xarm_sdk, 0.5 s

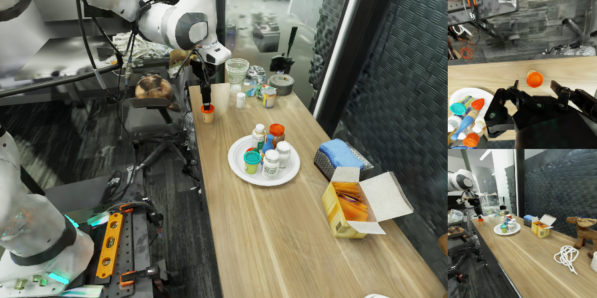R 468 348 82, 0 1 -100, 15 99 1, 80. Camera 341 -361 549, 19 69 -69, 97 -26 0
arm.set_servo_cartesian([468.0, 347.7, 82.2, 179.7, -0.1, 171.3])
arm.set_gripper_position(822)

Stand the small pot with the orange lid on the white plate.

arm.set_servo_cartesian([471.1, 353.0, 77.6, 179.9, -0.1, 170.9])
arm.set_gripper_position(829)
